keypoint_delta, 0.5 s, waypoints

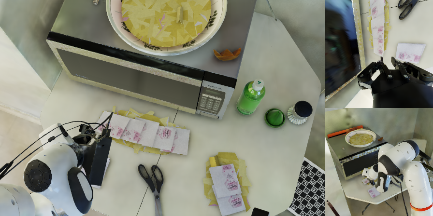R -239 1101 289, 14 88 46, -25 48 -84, 37. Camera 1218, -2 94 34, 100 2 0

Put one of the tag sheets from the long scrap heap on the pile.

R493555544523499491525496499
